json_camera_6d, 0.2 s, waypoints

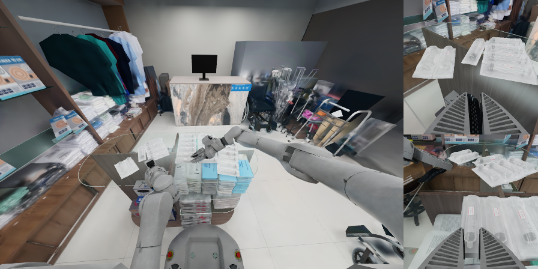R -61 166 768, -79 50 35, -5 -63 78, 26. L -307 214 682, -55 6 83, 75 -41 52, 20. Base. Camera 632, 1 -78 -62
{"right": {"position": [-0.061, 0.166, 0.768], "rotation": [-0.610, -0.599, -0.518, -0.047, -0.625, 0.779], "gripper": 0.026}, "left": {"position": [-0.307, 0.214, 0.682], "rotation": [-0.370, -0.912, -0.179, 0.750, -0.407, 0.522], "gripper": 0.020}, "base": [0.000, 0.000, 0.000]}

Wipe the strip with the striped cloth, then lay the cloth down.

{"right": {"position": [-0.061, 0.166, 0.768], "rotation": [-0.609, -0.599, -0.520, -0.049, -0.625, 0.779], "gripper": 0.020}, "left": {"position": [-0.306, 0.206, 0.675], "rotation": [-0.370, -0.912, -0.179, 0.750, -0.407, 0.522], "gripper": 0.015}, "base": [0.000, 0.000, 0.000]}
